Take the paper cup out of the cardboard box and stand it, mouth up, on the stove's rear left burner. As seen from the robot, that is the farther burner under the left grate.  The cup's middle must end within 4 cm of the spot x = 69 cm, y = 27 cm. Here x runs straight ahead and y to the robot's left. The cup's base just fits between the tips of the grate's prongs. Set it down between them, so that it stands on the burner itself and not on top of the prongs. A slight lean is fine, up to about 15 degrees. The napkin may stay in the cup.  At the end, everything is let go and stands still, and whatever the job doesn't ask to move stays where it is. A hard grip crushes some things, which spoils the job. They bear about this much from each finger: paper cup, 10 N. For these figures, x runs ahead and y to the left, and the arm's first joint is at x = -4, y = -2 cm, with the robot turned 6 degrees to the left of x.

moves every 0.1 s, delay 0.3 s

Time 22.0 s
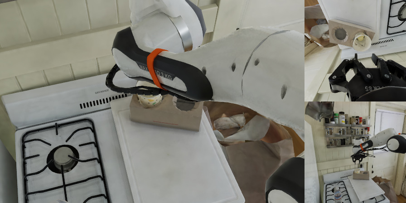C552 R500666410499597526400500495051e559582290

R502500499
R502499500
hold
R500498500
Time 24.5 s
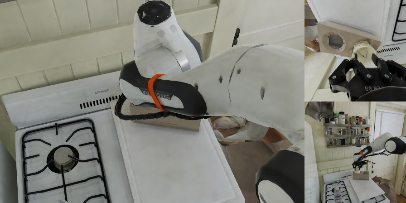C552 R500687408497597525400499492051e558585294

R501511507
R501513507
R501514506
R501516506
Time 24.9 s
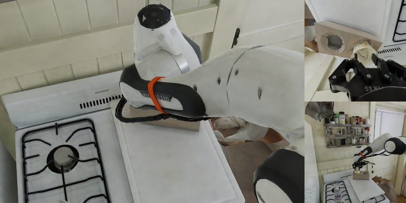C552 R500688409497597526400499492051e557586295

R501517505
R501519505
R501520504
R501521504
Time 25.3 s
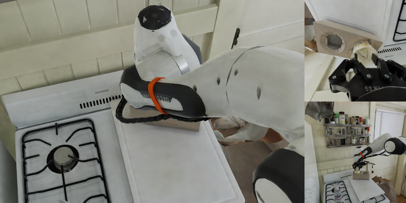C552 R500689409496596526400499492051e557586295

R501519505
R501519504
R501519504
R501520503
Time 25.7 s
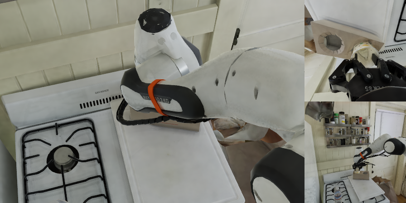C552 R500691410496596526400499492051e557587296

R501521503
R501520502499502498500
R501519502499502498500
R501519501499502498500
